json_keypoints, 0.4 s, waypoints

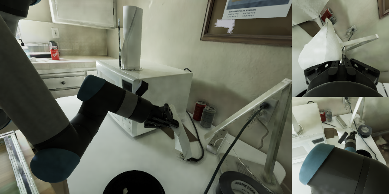R 584 -239 211, 80 -40 -45, 13 -60 79, 8. Camera 251 -500 471, 58 72 -38, 80 -60 7
{"arm": {"points": [487.5, -191.0, 264.5, 581.7, -230.8, 200.2, 585.5, -247.5, 222.0]}}

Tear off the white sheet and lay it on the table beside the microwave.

{"arm": {"points": [499.0, -194.5, 258.3, 591.6, -237.3, 194.3, 594.9, -249.2, 210.1]}}
